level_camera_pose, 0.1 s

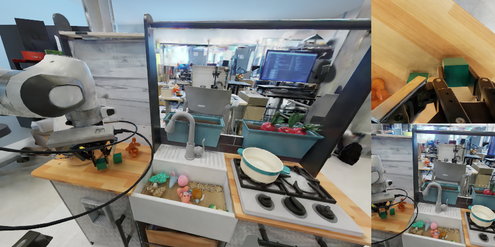R -301 333 337, 1 100 1, -90 1 -45, 29. Camera 528, 2 43 90, 100 -5 0
R425583334501600501410501455029

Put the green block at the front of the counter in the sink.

R436574330500600500406500465000
